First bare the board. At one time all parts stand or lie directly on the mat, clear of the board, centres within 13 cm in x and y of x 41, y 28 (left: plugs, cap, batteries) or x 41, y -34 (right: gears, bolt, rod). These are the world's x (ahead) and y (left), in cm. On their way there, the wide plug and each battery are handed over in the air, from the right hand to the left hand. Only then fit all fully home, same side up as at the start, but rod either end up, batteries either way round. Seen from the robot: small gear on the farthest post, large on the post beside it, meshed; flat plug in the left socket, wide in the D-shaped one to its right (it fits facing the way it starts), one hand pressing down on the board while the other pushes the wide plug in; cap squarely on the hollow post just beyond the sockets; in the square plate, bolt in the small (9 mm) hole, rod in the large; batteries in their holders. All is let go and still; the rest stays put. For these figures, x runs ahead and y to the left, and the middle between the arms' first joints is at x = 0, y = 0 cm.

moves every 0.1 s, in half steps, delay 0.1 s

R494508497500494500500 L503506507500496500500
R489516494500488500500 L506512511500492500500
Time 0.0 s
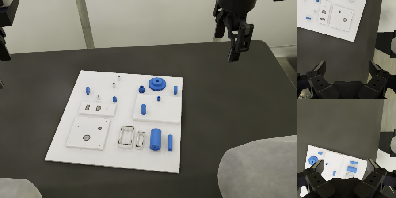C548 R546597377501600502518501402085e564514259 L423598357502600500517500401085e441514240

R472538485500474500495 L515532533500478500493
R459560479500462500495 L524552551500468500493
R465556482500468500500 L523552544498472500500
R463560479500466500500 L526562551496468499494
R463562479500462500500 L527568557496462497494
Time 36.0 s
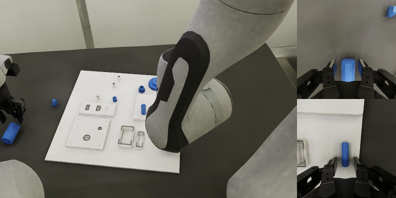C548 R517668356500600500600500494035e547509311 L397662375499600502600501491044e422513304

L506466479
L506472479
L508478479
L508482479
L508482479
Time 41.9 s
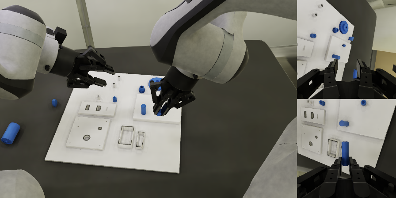C548 R508642368458591493590542507014e571507295 L474630390576561523558421518039e436508294

R479510551495488530490e440500569 L565526511501502494500
R476510559494486534490 L555536513
R475510565494484535490 L534530514
R478516567494484534490 L519524509
R486522558496488524490 L505514505
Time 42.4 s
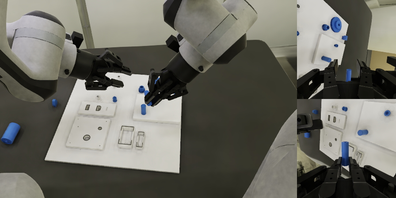C548 R502638375436575486574566512014e565507305 L485633392579557523554418518039e437510299

R489528551497488518490 L499510504
R491530541498490512490 L500506502
R494528534496492510490 L500506500
R499528530496492510490 L500504498
R504526527497494508490 L502504498
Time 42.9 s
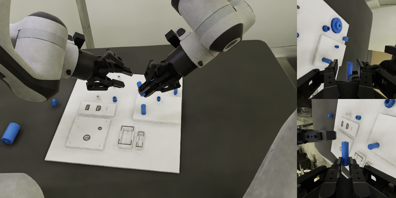C548 R497637382425564480561577516014e553509315 L485634392579557523555418517039e436510300

R508526524497496506490
R510524522495496503490
R508522522495496505490
R509522520
R509526516
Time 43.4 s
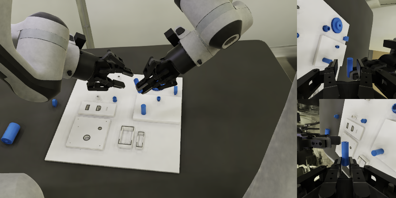C548 R496637385421557477554582518014e547511320 L485635392578558523555418517039e436510301

R512528510
R511526506
R511524504
R511522504
R512520502
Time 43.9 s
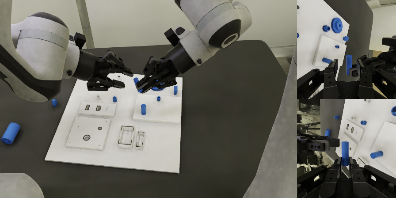C548 R496638386421557476554582518014e545512322 L485635392578558523555418517039e436510301

R510514502
R506508503
hold
hold
R498496500
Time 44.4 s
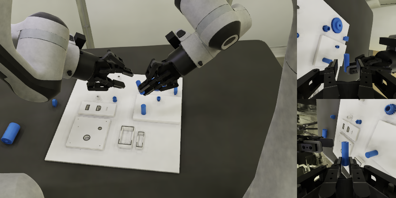C548 R497641387422558476556581516014e543513324 L485635392578558523555418517039e436510301

R498496498
R500496498
R500496498
R500496498
R498496498
R498498498
R498498498
R498498498
R498498498
R498498498
R498498498
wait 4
R501500496
L506504501
L511508504
L517512505
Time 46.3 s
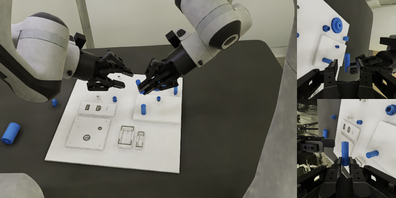C548 R497640387422558476555582517014e543513323 L485635392578558523555418517039e437510301

L521516508
L524518512502502498500
L524520516
L519514517
L517514519
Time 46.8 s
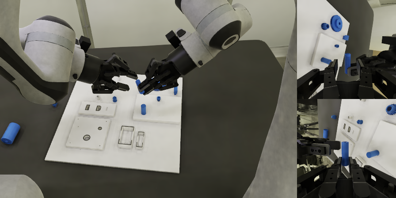C548 R497640386422557476555582516014e543513323 L489637392578557523555418517039e437511303

L517512519
L517510519
L519510519
L519512519502504500500
L519510519
